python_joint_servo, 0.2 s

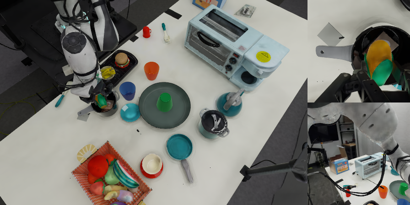R joints 4 17 -30 -129 14 145 -17, 488 -247 111, 1 -3 -100, 31 95 -2, 45. Camera 926 -401 880, -29 35 -89, 76 66 1
arm.servo_j([0.064, 0.305, -0.517, -2.245, 0.236, 2.534, -0.301])
arm.gripper.move(0.045)

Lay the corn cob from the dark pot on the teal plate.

arm.servo_j([0.099, 0.237, -0.555, -2.246, 0.150, 2.460, -0.225])
arm.gripper.move(0.005)
